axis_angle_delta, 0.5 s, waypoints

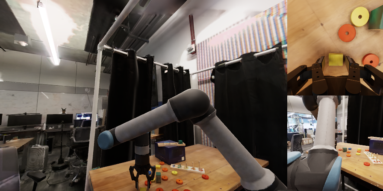R 452 253 28, 0 0 -100, -44 -90 0, 44. Camera -135 505 392, 90 -41 14, -41 -91 -2

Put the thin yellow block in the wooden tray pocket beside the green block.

position: 0.0 0.0 -0.5; rotation: -0.70 0.72 -0.03 0.1
